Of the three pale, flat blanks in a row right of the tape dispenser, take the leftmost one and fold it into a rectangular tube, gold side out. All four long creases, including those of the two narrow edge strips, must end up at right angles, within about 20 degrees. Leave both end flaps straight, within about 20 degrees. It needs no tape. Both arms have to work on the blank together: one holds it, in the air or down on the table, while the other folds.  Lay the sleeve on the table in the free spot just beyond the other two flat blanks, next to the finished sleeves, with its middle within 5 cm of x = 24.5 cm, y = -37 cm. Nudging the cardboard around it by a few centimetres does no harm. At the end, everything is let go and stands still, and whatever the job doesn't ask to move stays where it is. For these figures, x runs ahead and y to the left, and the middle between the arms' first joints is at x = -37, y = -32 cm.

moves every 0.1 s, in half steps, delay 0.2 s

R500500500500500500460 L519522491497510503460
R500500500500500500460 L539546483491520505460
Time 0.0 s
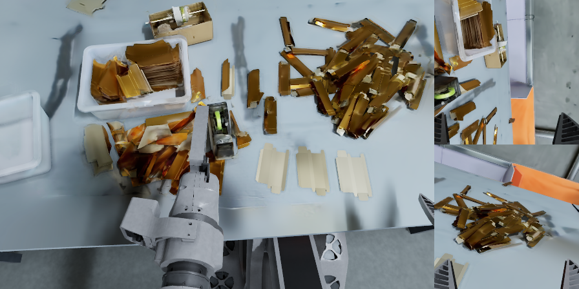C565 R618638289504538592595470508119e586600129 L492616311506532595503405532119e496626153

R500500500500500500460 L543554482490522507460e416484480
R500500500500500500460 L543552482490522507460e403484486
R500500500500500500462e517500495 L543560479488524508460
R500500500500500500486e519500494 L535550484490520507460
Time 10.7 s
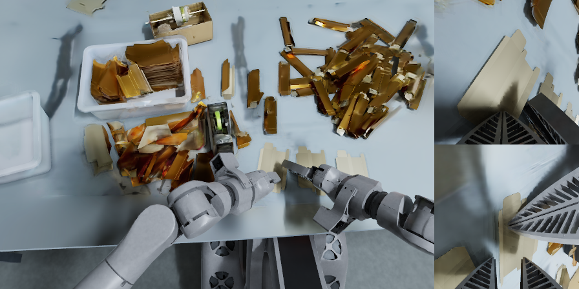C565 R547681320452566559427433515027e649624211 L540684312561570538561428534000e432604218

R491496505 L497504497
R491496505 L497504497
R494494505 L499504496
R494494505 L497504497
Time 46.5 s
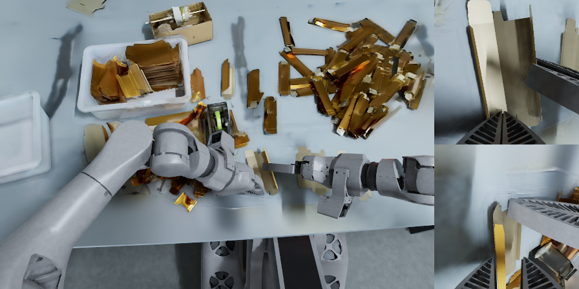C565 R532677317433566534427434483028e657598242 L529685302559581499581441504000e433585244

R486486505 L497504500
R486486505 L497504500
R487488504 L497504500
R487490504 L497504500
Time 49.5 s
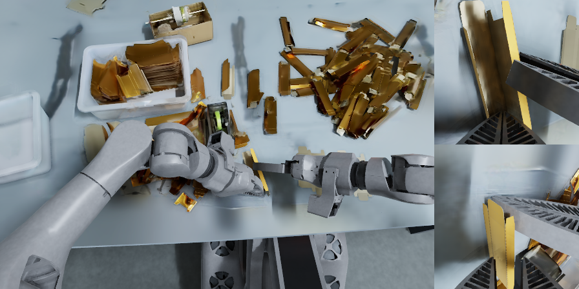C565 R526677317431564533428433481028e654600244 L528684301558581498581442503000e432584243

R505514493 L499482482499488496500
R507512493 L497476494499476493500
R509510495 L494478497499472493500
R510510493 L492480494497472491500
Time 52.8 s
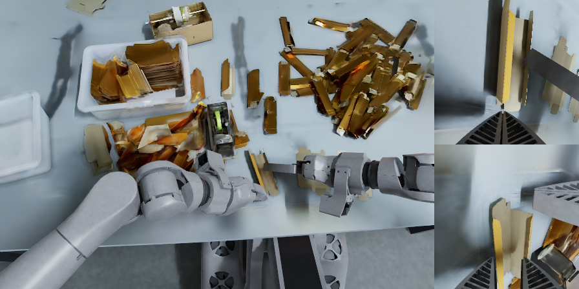C565 R533679318431565533428433481028e657598242 L529679299563576516571435527000e425583225

L517512503
L510510505
L505508506
L504504504
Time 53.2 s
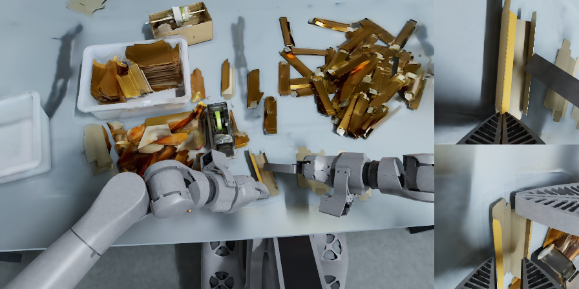C565 R533679318431565533428433481028e657598242 L532683300563576516571435528000e427590226

L503502503
L501504501
R497500500 L503504500
L503502500
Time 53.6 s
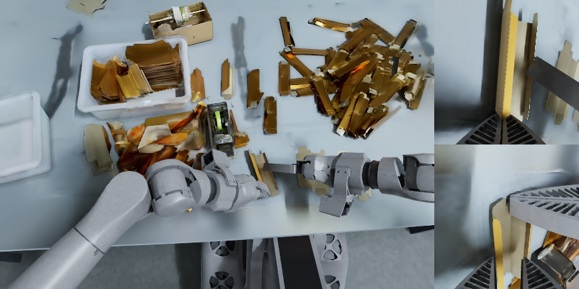C565 R533679318431565533428433481028e657598242 L532684301563576516571435528000e427591226

R496500498 L503502500
R494502500
R494502500 L503504500
R496502498 L501504499
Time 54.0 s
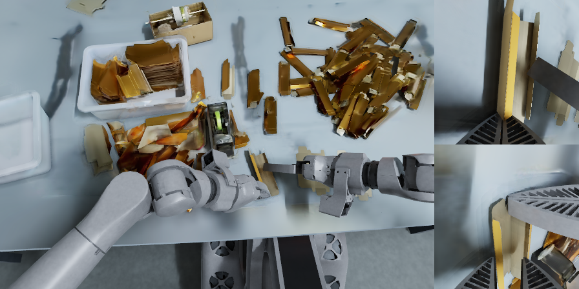C565 R533679318431565533428433481028e657598242 L532684301563576516571435528000e428591226

L500504500
L499506499
L499506499
L499504499
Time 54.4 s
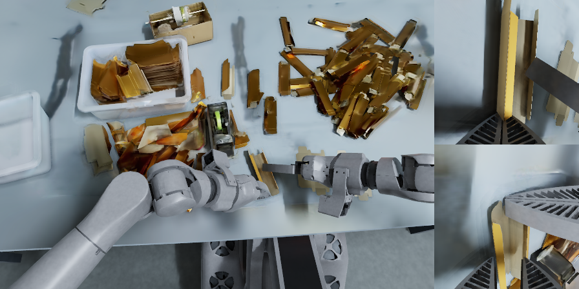C565 R532679317431565532428433481028e656599242 L532684301563576516571435528000e428591226

L499504499
L499504499
L499504499
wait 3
L499498501
L499494501
L503492500500496500500
L507492499500492500500
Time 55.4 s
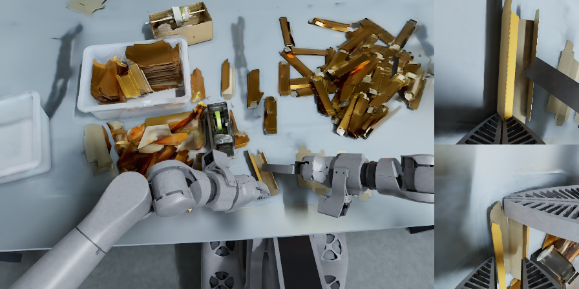C565 R532679317431565533428433481028e656599242 L532684301563576516571435528000e428591226

L510494496500492500500
L507496496
L504500499
L501500501
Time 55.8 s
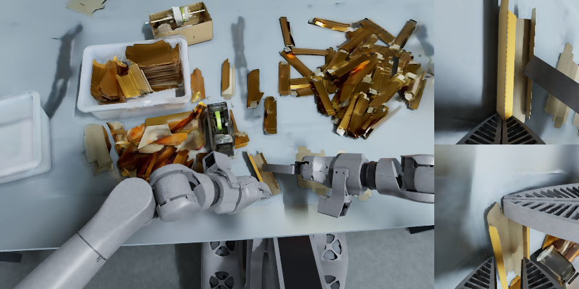C565 R532679317431565533428433481028e656599242 L533684301562576518570435530000e427591225

L500500503
L500502503
L500504500
L500504500
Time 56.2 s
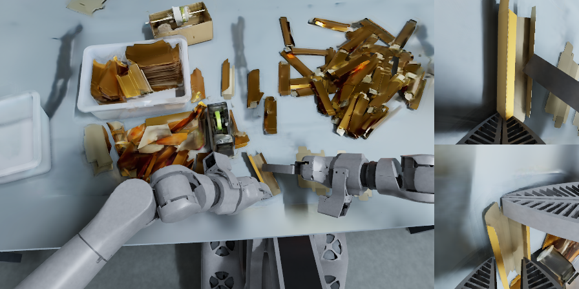C565 R532679317431565533428433481028e656599242 L533684301562576519570435530000e427591225

L499504499
L499504499
hold
hold
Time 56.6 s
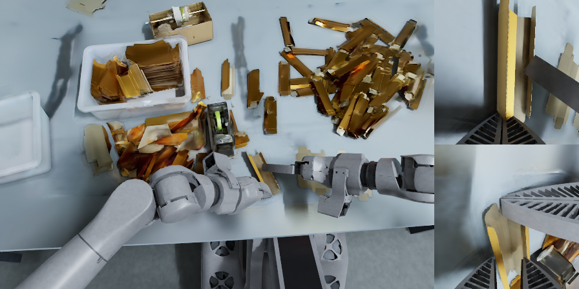C565 R532679317431565533428433481028e656598242 L533684301562576519570435530000e427591225

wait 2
R506500489500482500500
R511502476499466499500
R509498486499478499500
R500492500500494500500
R493490498
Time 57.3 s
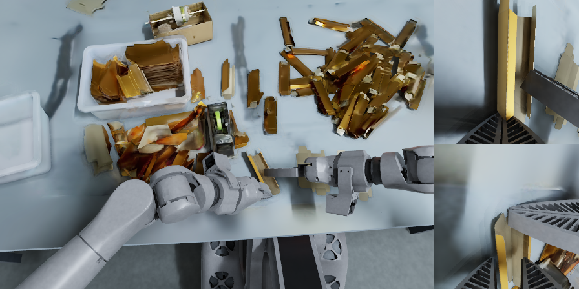C565 R533680314428565523431433472028e656597244 L533685301563576519570435530000e427591225

R492486497
R487484495
R486482497
R486482499
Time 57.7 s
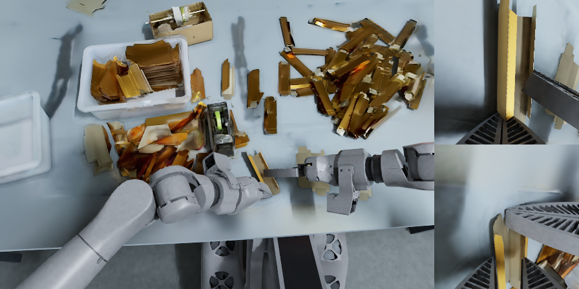C565 R532679313428566521431433472028e655596245 L533685301563576519570435530000e427591225

R486484502
R488486505
R490486504
R489486502
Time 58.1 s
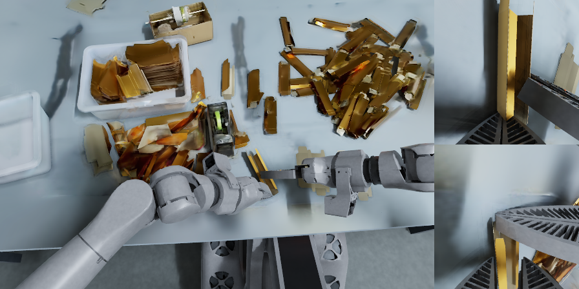C565 R530678312428566521431433472028e655596246 L533685301563576519570435530000e427591225

R489488502
R490488504
R493490504
R493490504
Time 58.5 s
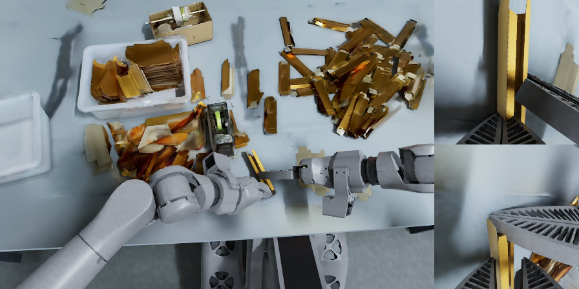C565 R529677312428566521431434471028e655596246 L533685301563576519570435530000e427591225

R494490505
R496490504
R496490504
R497490506
R496492504
R497494503
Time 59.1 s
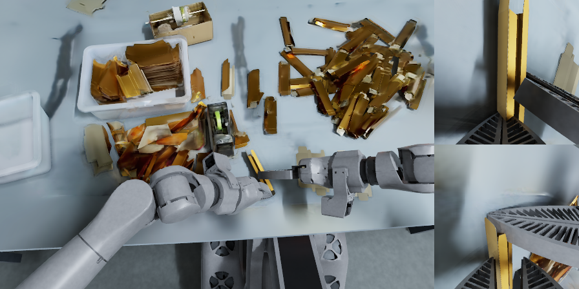C565 R529677312428566522431434471028e655596246 L533685301563576519570435530000e427591225

R499496501
R499496501
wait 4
R497500500
R496500498
R494500497
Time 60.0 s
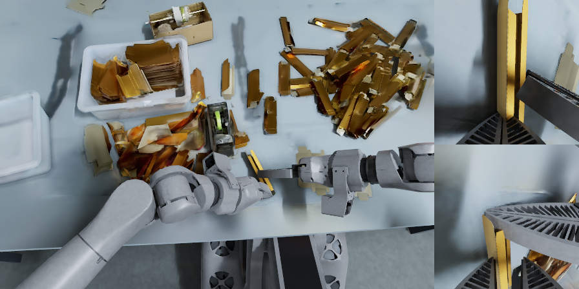C565 R528676312428565522431433471028e655596246 L533685301563576519570435530000e427591225

R494500497
R497500497
R497502497
R497502497
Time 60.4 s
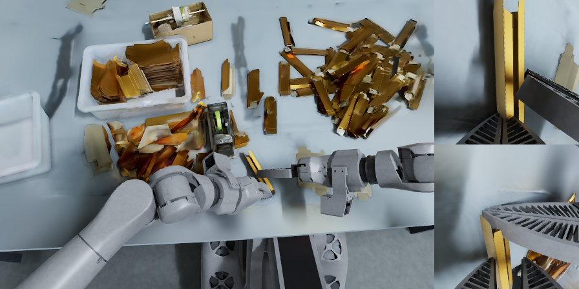C565 R528676312428565522431433471028e654596246 L533685301563576519570435530000e427591225

R497502497
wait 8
L500500497
L500496497
L503492494
L503490492
R507502502501490499500 L503488494500492494500
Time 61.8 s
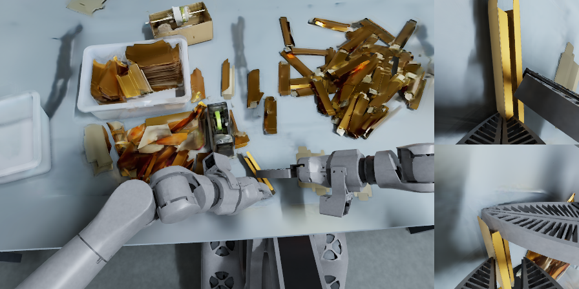C565 R527676312427565522431433471028e654596247 L533685300562576519570435530000e427591224

R511502503501484499500 L504490499502486487500
R517504509500484497500 L504494496502486487500
R512506508500490497500 L502498496502492493500
R513508505 L501494499503490492500e496510469
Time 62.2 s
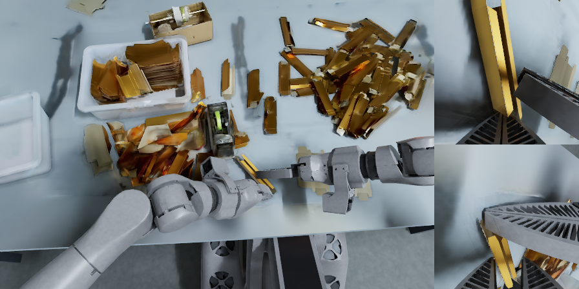C565 R528675312425564515435432466028e653596248 L534683300565572524564431534000e426590220

R517510501 L501490504505484487500e496512460
R520510501 L508500488501484486500
R514510501 L507500490499490493500
R508508500 L503498497
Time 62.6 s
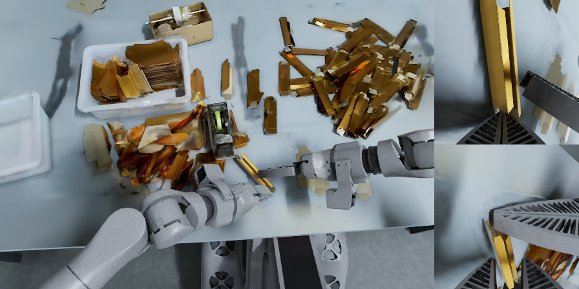C565 R529675312425565514435432464028e652595250 L533682300567568531557427537000e425590216

R508508500 L504492504
R508508500 L503490506
R508508500 L503490506
R506504500 L503492506
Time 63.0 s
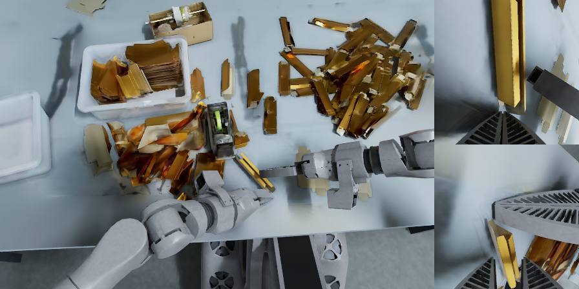C565 R529676312425565514435433464028e653595249 L533683299567567532555426539000e424590214

R504502502 L503494503
L503494503
L503496503
hold
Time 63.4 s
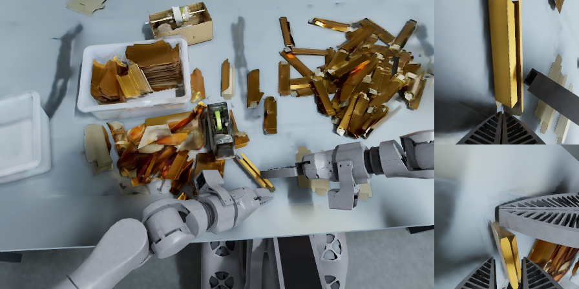C565 R530676312425565514435433464028e653595249 L533683299567567533555426539000e424590213

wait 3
R499496501500488500505 L500500503500496500500
R496490504500478500505 L498502504500490500500
R491482508500474500500 L500502500500486500500
R491480508500474500500 L500504500500486503500e504522472
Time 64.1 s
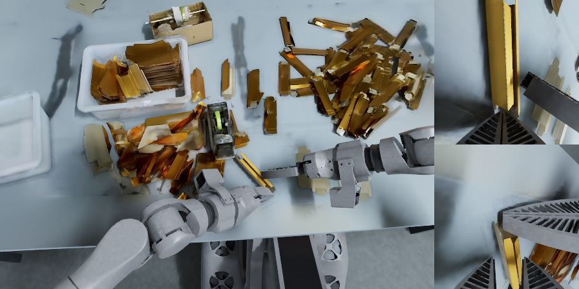C565 R530676312425565510437433461030e651594251 L534682301566566534554426540000e424590213

R490484507507488490500 L499506501500482503500e507532466
R490490504514502479500 L501506501499476501500
R487486498516506479500 L500510500499484501500
R487482504518508481500 L501508501
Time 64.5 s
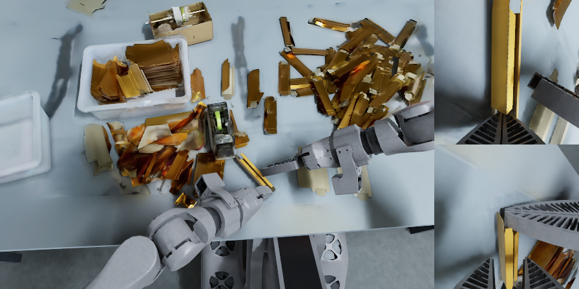C565 R530675313431572504436441451031e646590258 L533682302560567544549426547000e425594208

R486484505516508479500 L500510500
R484484504516508479500 L497508503
R483486502516506479500 L497506503
R485490498515506481500 L497506503
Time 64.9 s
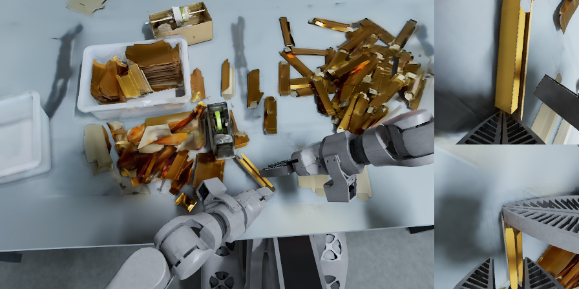C565 R530674314443580516425457450031e646588259 L534684302559567544547426549000e426596207

R485494498516506479500 L496506501
R483496497516508479500 L496504501
R482498495514508479500 L499504496501512501500
R482500492514506479500 L499504490501522501500
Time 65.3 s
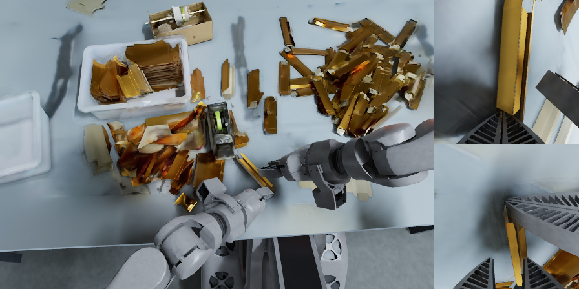C565 R529674315460586531416479450031e640588263 L534684302559567545547426549000e426596207

R483498494515504481500 L498504489500526503500
R482500492512504483500 L498504489500526503500
R485500495509504486500 L497504491501522501500
R487500495503502494500 L496504490500520500500
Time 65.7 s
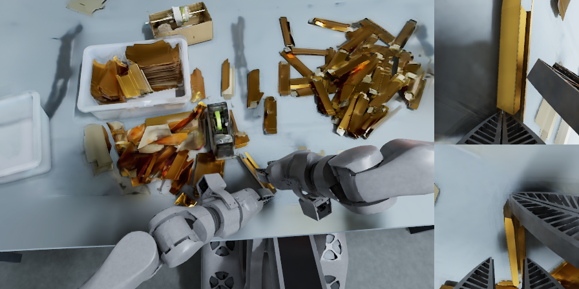C565 R528674315476588541412497453031e631589267 L534684300566567535555426540000e425594211

R492500494 L496504490499522501500
R497500497e501472510 L495504491500518503500e506508516
R497500497e501466513 L496502496500512503500e505510509
R491488505 L497504497500506503500
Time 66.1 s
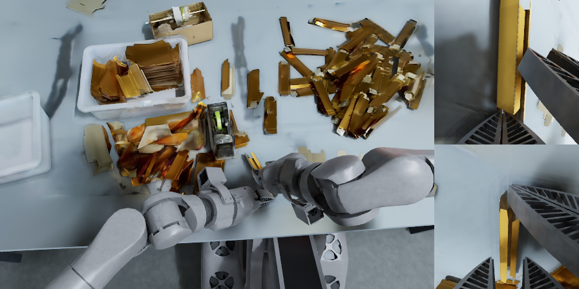C565 R527675314479588542411501453031e627589268 L535684298570567526559426533000e426593215

R492494500 L497504500
R496500496 L497504497
L497504497
L497504497
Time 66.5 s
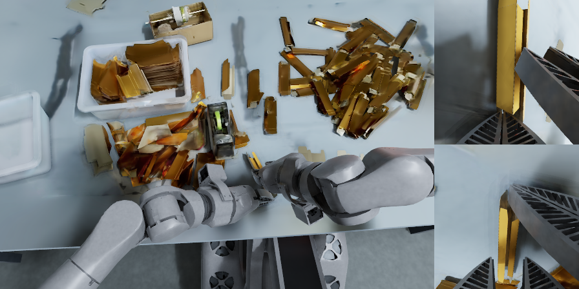C565 R526674314478588543411501454031e627586270 L534684298570567524560426530000e426594216

L497504497
L497504497
L499504499
hold
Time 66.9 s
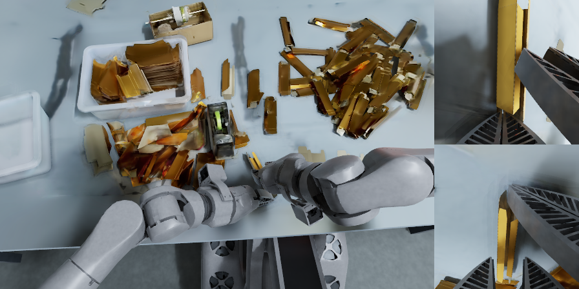C565 R526674314478588543411500454031e627585270 L534684298570567524561426530000e426594216

hold
R501510504500506500500
R502518511500514500500 L499504499
R504526507500510500500
R501526499e494492505
R503524500e495484507
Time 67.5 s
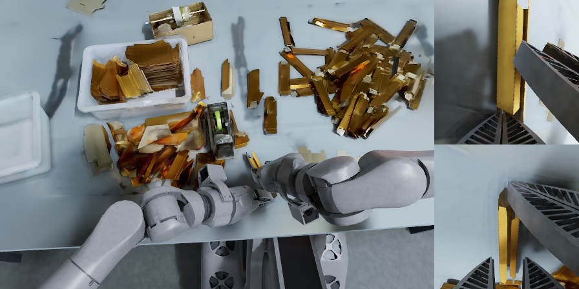C565 R526677316480588544409500459031e626586270 L534684298570568524561427530000e426594216

R497502511
R498504507
R500508503
R500512503e494488505
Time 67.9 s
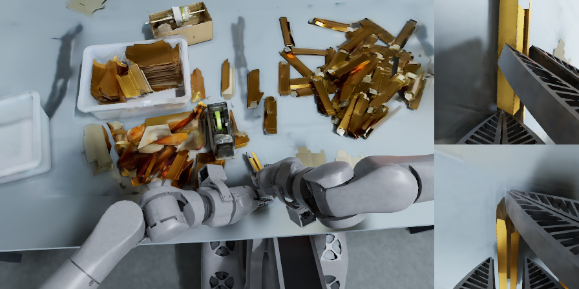C565 R526680315480588543409500459031e625585271 L534684298570568524561427530000e426594216

R500512503e493484507
R498500507
R498502504
R499506501
